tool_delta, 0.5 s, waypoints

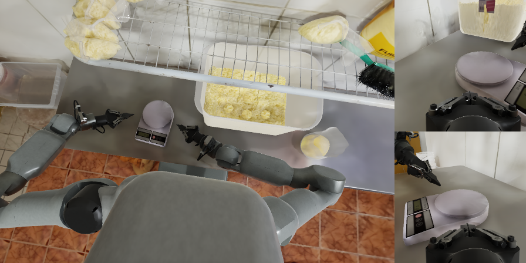R -99 914 218, -75 40 53, 58 -1 82, 0. L -325 914 271, 80 50 34, 39 0 -92, 0. Camera 963, 0 98 20, 100 0 0

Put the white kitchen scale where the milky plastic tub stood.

R501496504500499500500 L500499500
